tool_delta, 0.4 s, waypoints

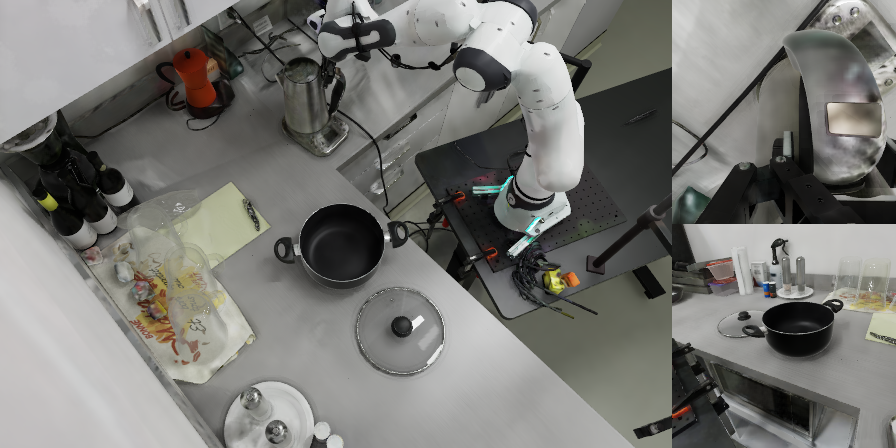R -34 1237 1132, -20 98 -1, 5 0 -100, 59. Camera 1447, 0 89 45, 100 0 0

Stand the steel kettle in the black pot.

R499502499500500499459
